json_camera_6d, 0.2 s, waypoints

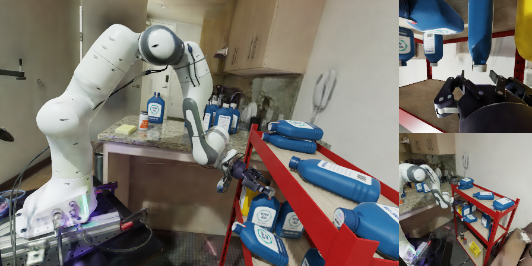R 274 217 778, 83 49 -25, 39 -19 90, 74. Camera 342, 15 -95 -27
{"arm": {"position": [0.274, 0.217, 0.778], "rotation": [-0.393, 0.851, 0.347, 0.385, -0.190, 0.903], "gripper": 0.074}}

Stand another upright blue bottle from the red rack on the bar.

{"arm": {"position": [0.285, 0.231, 0.782], "rotation": [-0.404, 0.845, 0.351, 0.378, -0.195, 0.905], "gripper": 0.074}}
